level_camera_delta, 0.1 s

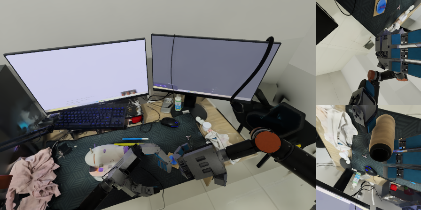R 174 626 342, 26 55 80, 96 -8 -26, 31, tips -99 -61 139, -103 -117 138, -66 -115 124, -43 -136 124. L -1 518 207, 77 54 -34, 40 2 92, 52, tips -102 61 138, -107 128 140, -78 141 138, -49 152 132. Base. Camera 743, -1 66 75, 100 1 0

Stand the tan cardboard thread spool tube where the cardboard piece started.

R504502511500504501498t500501500i500500500m500500500 L500500500500500500503t500500500i500499500m500499500r500499500 B500500500
